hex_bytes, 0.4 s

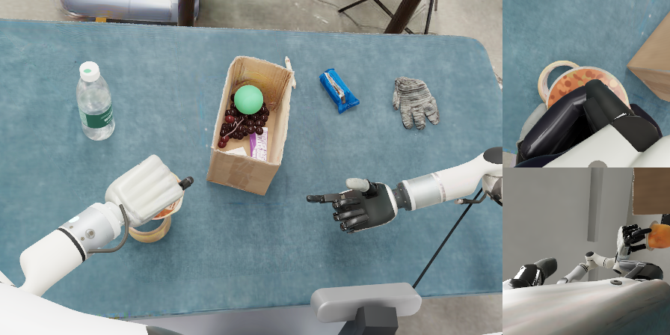R 254 702 314, -81 -59 5, -59 81 -1, 77, tips -6 85 131, -20 147 149, -16 82 75, -38 83 72, -49 78 67. L -48 732 296, 9 96 25, 87 -20 46, 89, tips 10 71 136, 32 150 147, 25 75 72, 42 70 77, 58 68 66. Camera 880, 14 89 44, 99 -15 0

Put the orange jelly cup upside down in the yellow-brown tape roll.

8057F980A80C7FF7FF31D80080080080080080080080080080080080080080080083274F8BB964834833940800800800800800800800800800800800800800800800
